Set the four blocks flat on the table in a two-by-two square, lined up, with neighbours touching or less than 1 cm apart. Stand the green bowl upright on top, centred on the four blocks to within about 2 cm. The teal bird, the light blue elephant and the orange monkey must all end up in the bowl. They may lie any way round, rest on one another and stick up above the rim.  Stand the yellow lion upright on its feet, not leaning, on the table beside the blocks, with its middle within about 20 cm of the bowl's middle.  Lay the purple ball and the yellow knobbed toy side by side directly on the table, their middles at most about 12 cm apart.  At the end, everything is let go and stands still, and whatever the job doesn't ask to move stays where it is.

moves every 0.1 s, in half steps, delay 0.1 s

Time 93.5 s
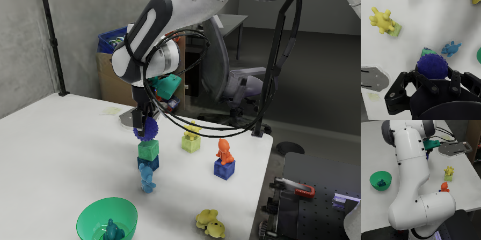C530 R470625449498600499475499403076e541498376

R514480499
R516484498
R513486497
R508486497
R504490495
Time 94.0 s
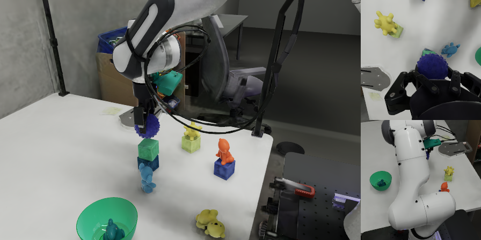C530 R472623450500600499475499403076e542496376

R499496496
hold
hold
R500504503
R498502504
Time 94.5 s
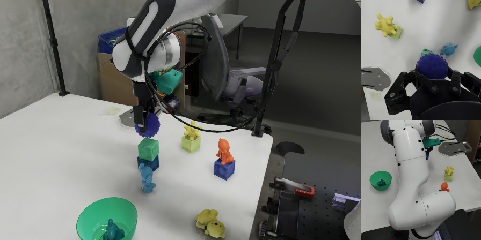C530 R472622449500600500475500403075e542494374

R498502504
R498502504
R497502502
R497502502
R497502502
R498484501
R502468499
R517482476
R534500453
R545518437
R553532431
R555538427
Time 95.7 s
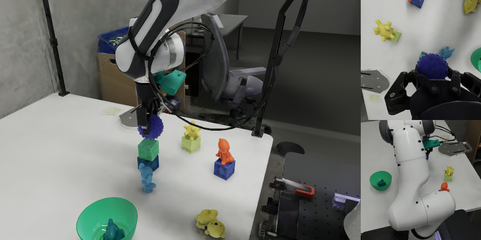C530 R477623443502600499475499403075e544492372

R556538426
R540524444
R537522441501502507490
R538524438501502507490
R543530428499504508490
